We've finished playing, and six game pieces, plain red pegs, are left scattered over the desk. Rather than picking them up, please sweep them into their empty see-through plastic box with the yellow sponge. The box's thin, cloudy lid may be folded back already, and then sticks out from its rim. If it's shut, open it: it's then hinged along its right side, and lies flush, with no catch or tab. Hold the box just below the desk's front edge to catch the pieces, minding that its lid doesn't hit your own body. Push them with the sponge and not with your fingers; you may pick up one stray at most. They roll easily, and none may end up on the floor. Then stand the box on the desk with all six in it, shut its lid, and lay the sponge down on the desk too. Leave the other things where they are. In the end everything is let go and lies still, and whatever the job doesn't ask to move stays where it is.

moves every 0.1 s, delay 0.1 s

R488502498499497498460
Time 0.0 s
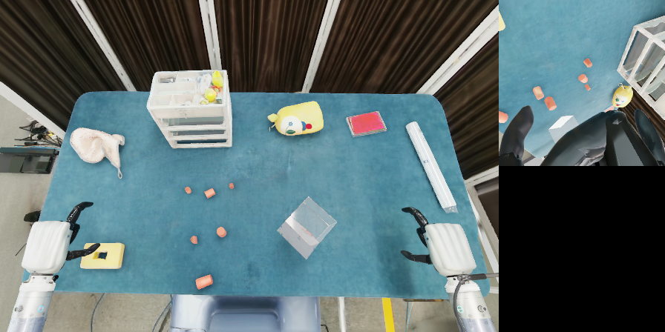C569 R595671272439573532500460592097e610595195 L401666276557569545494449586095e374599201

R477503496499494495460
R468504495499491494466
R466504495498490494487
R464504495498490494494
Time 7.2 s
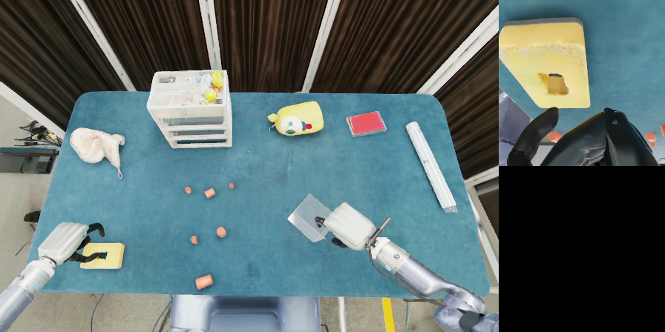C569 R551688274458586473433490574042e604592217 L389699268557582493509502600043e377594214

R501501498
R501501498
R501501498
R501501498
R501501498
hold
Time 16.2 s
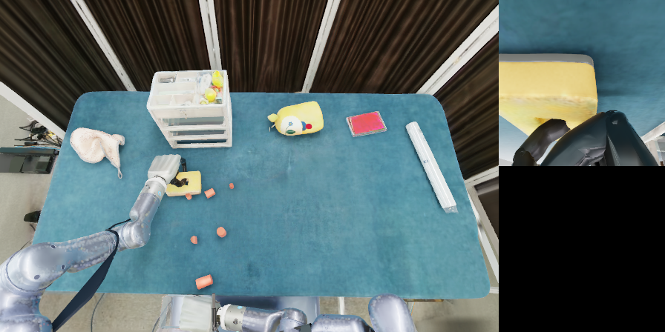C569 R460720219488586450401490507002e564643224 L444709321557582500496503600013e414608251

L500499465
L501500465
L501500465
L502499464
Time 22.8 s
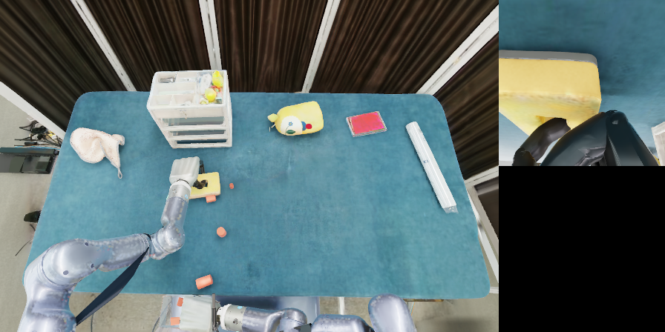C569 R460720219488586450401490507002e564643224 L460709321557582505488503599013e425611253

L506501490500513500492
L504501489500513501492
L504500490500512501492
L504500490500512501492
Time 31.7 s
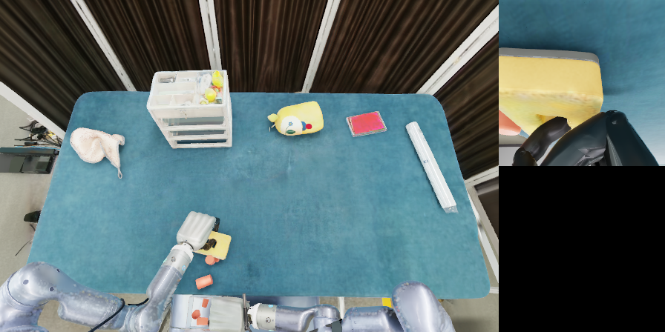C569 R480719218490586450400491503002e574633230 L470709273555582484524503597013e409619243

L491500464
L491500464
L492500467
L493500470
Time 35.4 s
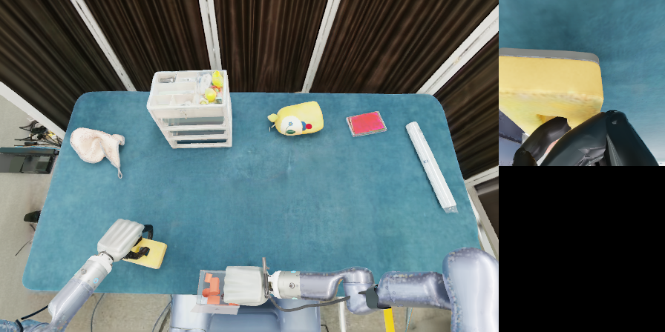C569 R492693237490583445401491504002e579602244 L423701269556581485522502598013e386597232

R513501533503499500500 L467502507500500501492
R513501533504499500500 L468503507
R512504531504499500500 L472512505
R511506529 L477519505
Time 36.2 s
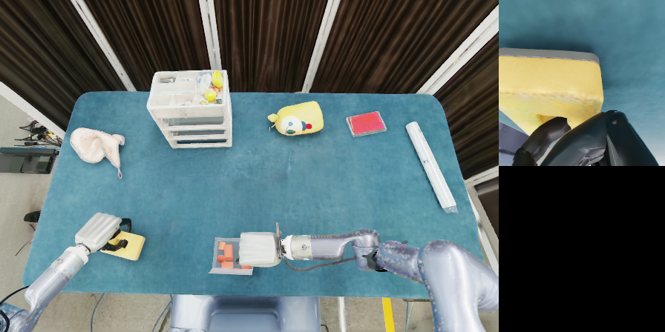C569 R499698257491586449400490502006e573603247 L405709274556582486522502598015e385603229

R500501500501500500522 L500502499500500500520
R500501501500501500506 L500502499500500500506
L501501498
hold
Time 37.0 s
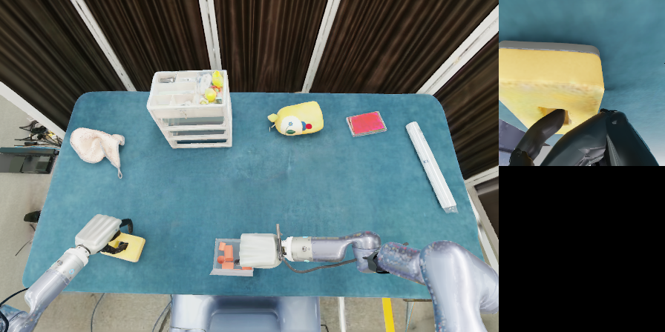C569 R500698256491586449400491503026e574602247 L405708273556582485521503598033e385602229

R498471500 L494464500
R495469498503500498500 L489464498
R494470497506501496500 L486465496
R492470496506501495500 L486471495
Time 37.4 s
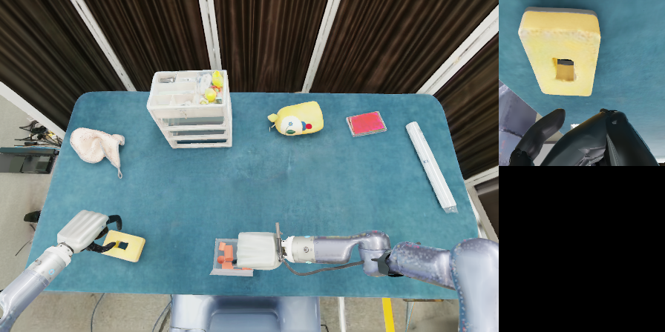C569 R498685256492588453400493503026e576589246 L402693273556582486521503598033e384587229

R493471497505501495500 L488475496
R495480498504501497500 L494486498
R497489498502501498500 L498495500
R499494498501501498500
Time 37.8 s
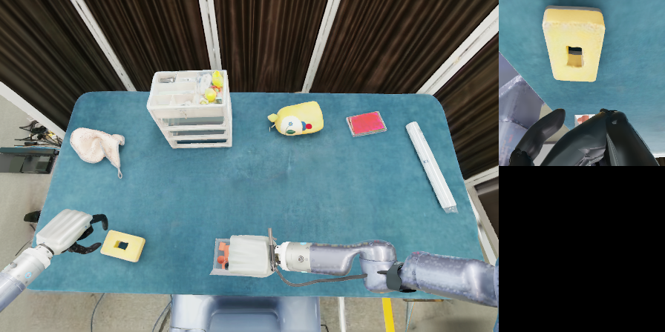C569 R496675255497591459400498504026e579579244 L398685272556582486521502598033e383580227

R498493499
R498492499501500499500
R499495499
R498497499
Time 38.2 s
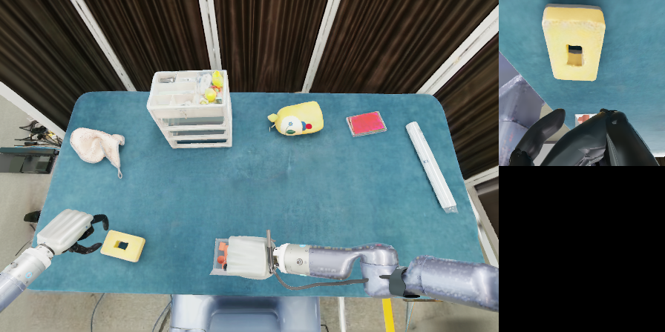C569 R496673254498592460400500504026e579577243 L398685272556582486521503598033e383580227

hold
hold
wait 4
R494497491501502500500
R488494481501503500500
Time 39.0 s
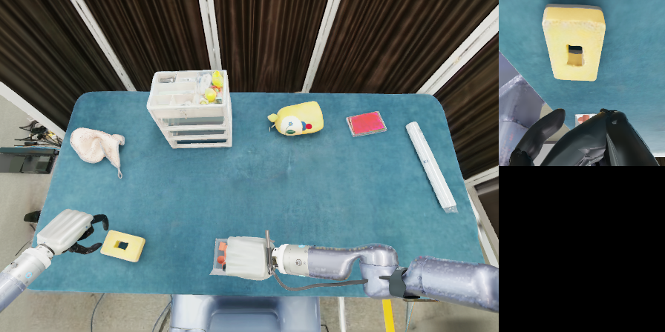C569 R495672254498592462400500504027e580578242 L398685272556582486521503598033e383580227

R485498472497504500500
R485506471496504500500
R486515480494504501500
R487524495495504500500
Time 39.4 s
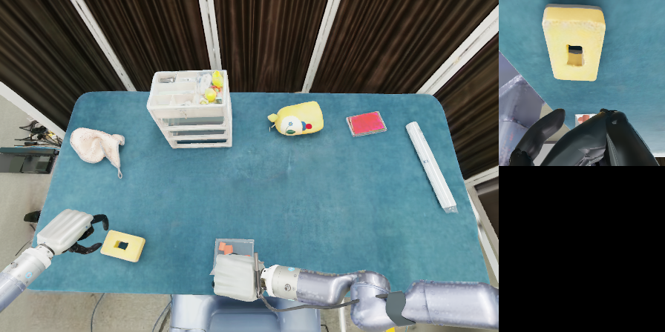C569 R489673245498593463400500506027e586587240 L398685272556582486521503598033e383579227

R492520514
R496511527
R500509537
R503511537504498499500
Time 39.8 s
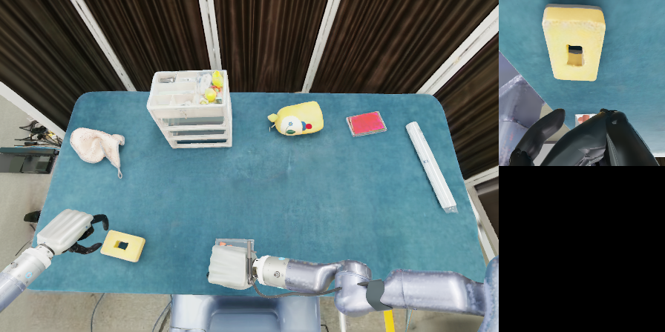C569 R486678249496590457401500510027e583593242 L398685272556582486521503598033e383579227

R503515531505496499500
R502517524503497500500
R501515514
R500514508
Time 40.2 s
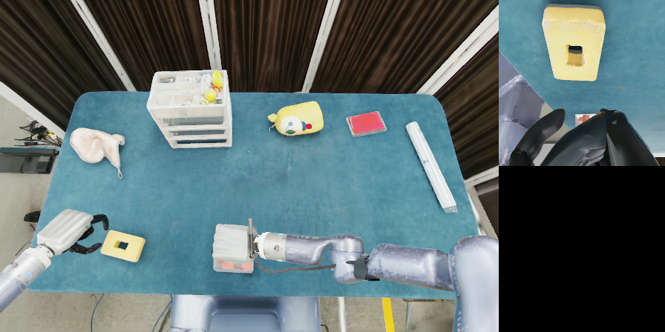C569 R487684263496592460400500509027e572590248 L398685272556582486521503598033e383579227

R500515505
R501515504
R500511503
R500508502
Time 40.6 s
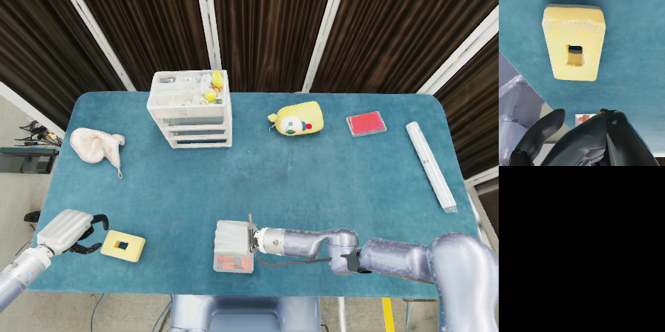C569 R487690266497592461400500508027e569593250 L398685272556582486521503598033e383579227

R500508501
R501508500
R501508499
R501509500
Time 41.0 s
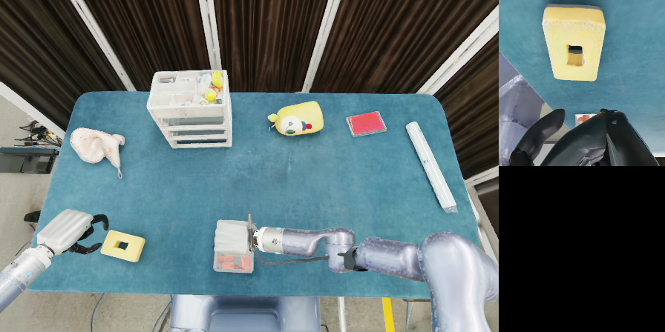C569 R486692267497592461400500508027e568595250 L398685272556582486521503598033e383579227

R501508499
R502505499
R502502499
R502502500
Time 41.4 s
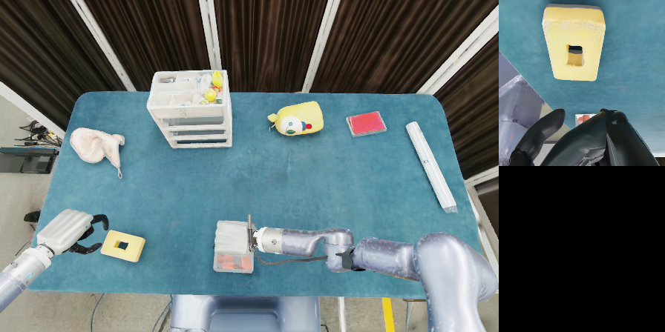C569 R486694267497592461400500508027e568597250 L398685272556582486521503598033e383579227

R501501499
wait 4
R501501500
R500502500
R500503500
R500500500
R500500500
hold
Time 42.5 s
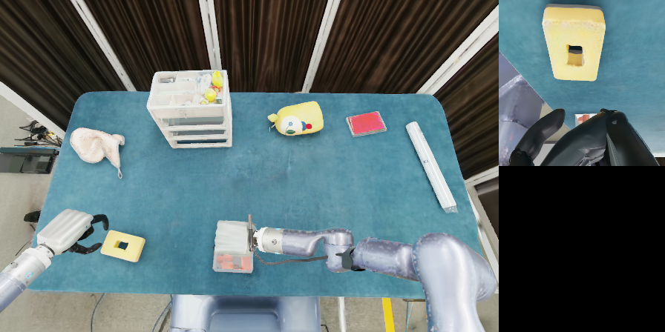C569 R486694266496592461400499508027e568597250 L398685272556582486521503598034e383579227

hold
R502490501
R505480501500501500500
R513479502501504502527
R522483503501507504527
R530490502500509504516
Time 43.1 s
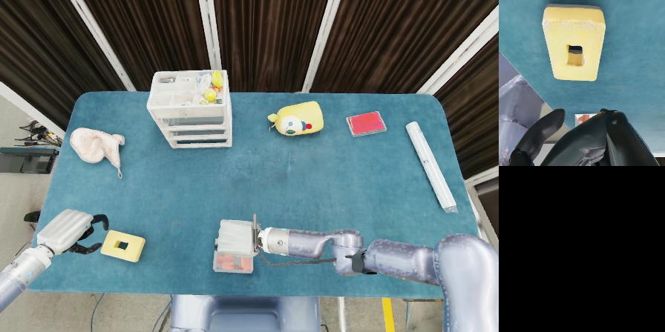C569 R490688266494592461401498511043e573593248 L398685272556582486521503598034e383579227

R530491503500510504506
R530492502500510504500
R530492502500509504500
R529489502501509504500
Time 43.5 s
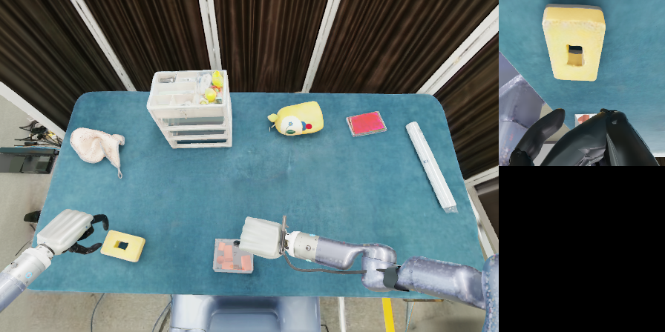C569 R501686266486592463403494522050e584592242 L398685272556582486521503598034e383579227

R527487502501508504500
R517490502500505503500
R515486502501504502500
R517480501501505502500
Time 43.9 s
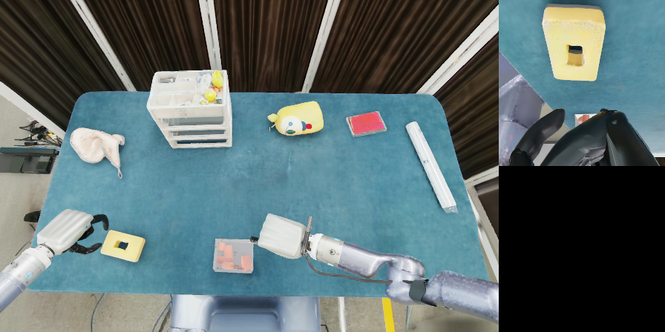C569 R511682267479591465406490532050e592589235 L398685272556582486521503598034e383579227

R517478503501505502500
R513479504501504503500
R506487503501502502500
R502495501
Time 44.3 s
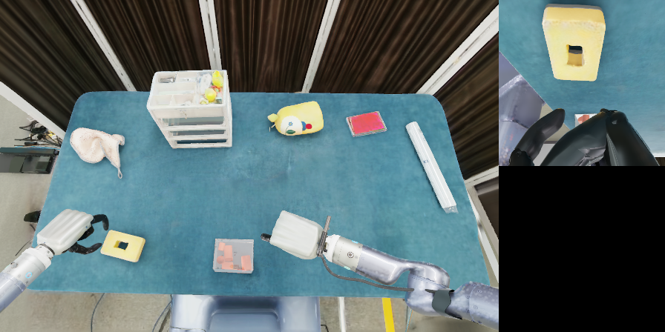C569 R518674268474591467408487537050e595583230 L398685272556582486521503598034e383579227

hold
hold
hold
hold
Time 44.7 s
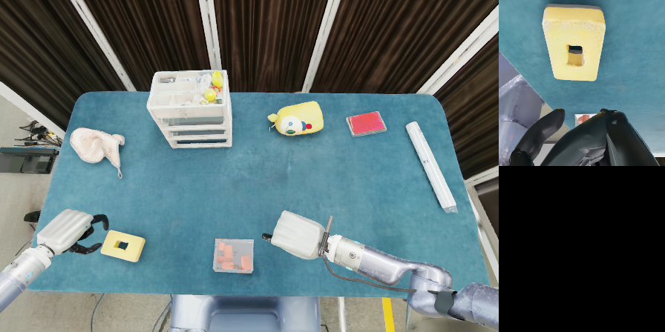C569 R518673267473591467408487537050e596582230 L398685272556582486521503598034e383579227

hold
hold
hold
hold
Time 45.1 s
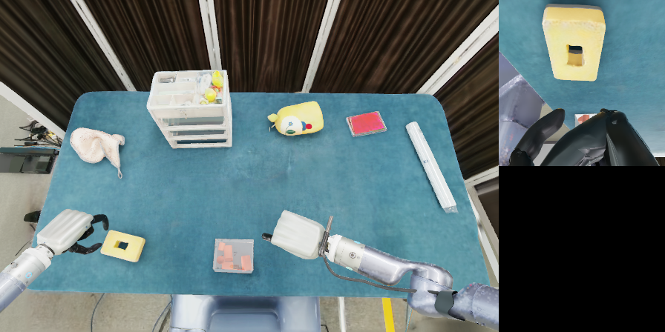C569 R518673268473591467408486537050e596582230 L398685272556582486521503598034e383579227

hold
hold
hold
hold
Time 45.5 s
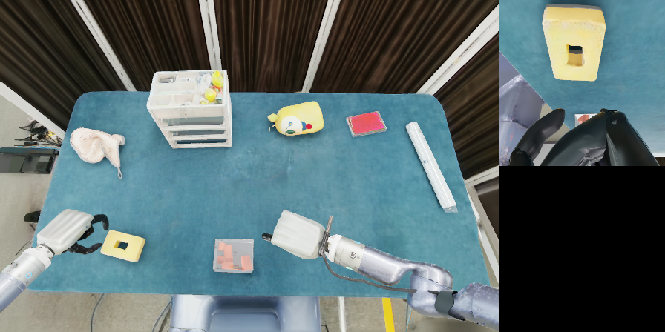C569 R518673268473591467408486537050e596582230 L398685272556582486521503598034e383579227

hold
hold
hold
hold
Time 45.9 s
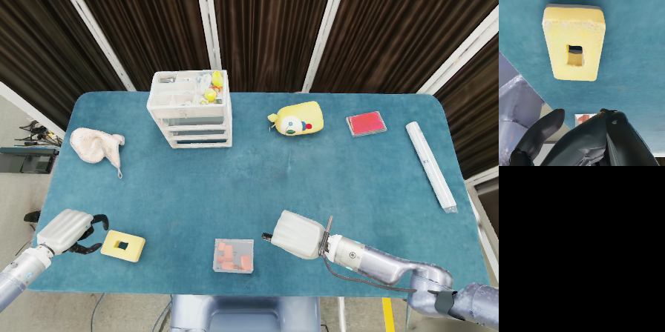C569 R518673268473591467408486537050e596582230 L398685272556582486521503598034e383579227

done
